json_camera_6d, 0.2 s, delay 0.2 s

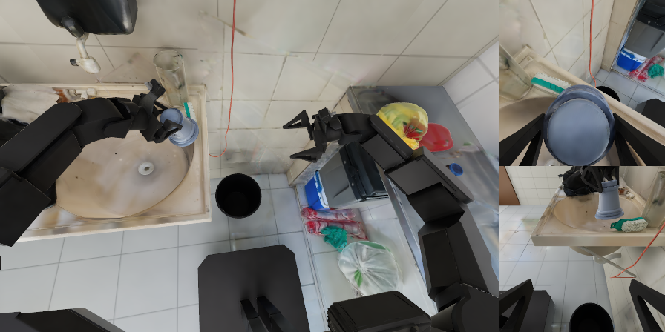R 122 -75 584, -97 21 15, -13 -91 40, 99. L -222 -134 558, 46 -19 87, 64 75 -18, 68. Camera 623, 12 -41 -90
{"right": {"position": [0.122, -0.075, 0.584], "rotation": [-0.219, -0.368, -0.904, -0.132, -0.907, 0.401], "gripper": 0.099}, "left": {"position": [-0.222, -0.134, 0.558], "rotation": [0.612, -0.636, -0.470, 0.641, 0.747, -0.177], "gripper": 0.068}}

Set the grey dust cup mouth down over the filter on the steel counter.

{"right": {"position": [0.121, -0.075, 0.584], "rotation": [-0.219, -0.368, -0.904, -0.132, -0.907, 0.401], "gripper": 0.100}, "left": {"position": [-0.099, -0.112, 0.551], "rotation": [0.755, -0.491, -0.434, 0.414, 0.871, -0.265], "gripper": 0.056}}
